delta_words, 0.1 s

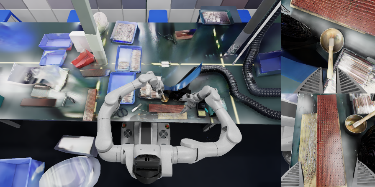R 328 1318 551, -42 91 3, 5 -1 100, 114. L 164 1302 704, 31 93 19, -88 36 -32, 28. Camera 1393, -2 89 46, 100 2 0

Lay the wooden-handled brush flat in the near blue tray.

R up 2 away 2 tipaway 0 close 1 L right 4 down 1 away 2 cw 1 tipleft 1 open 1
